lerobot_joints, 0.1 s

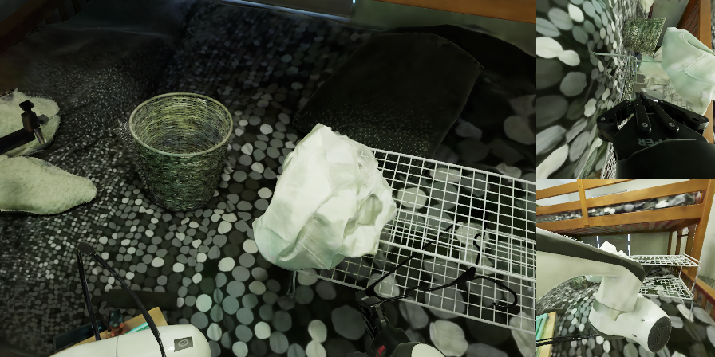R joints 75 -65 -108 -137 13 131 -35, -8 -467 227, 94 -22 -26, 28 5 96, 6. Camera -340 -49 1144, 58 -34 -74, -50 -87 0
{"j1.pos": 74.8, "j2.pos": -65.0, "j3.pos": -107.6, "j4.pos": -136.9, "j5.pos": 12.8, "j6.pos": 131.3, "j7.pos": -35.2, "grip.pos": 7}

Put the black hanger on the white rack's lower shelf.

{"j1.pos": 84.8, "j2.pos": -72.4, "j3.pos": -114.2, "j4.pos": -122.2, "j5.pos": 11.8, "j6.pos": 122.5, "j7.pos": -36.2, "grip.pos": 0}
